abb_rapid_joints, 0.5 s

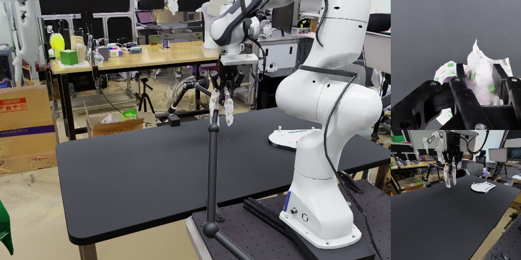R joints -56 12 61 -124 -13 130 12, 547 35 236, 0 0 -100, 1 100 0, 30. Camera -706 570 676, 87 -28 -40, -31 -95 0
MoveAbsJ [-56.3,12.2,61.0,-124.1,-12.6,129.8,12.1], vmax, fine, tool0;
g_MoveTo 29.7;

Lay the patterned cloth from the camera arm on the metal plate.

MoveAbsJ [-61.5,0.2,64.6,-118.1,1.0,118.5,2.4], vmax, fine, tool0;
g_MoveTo 0.3;
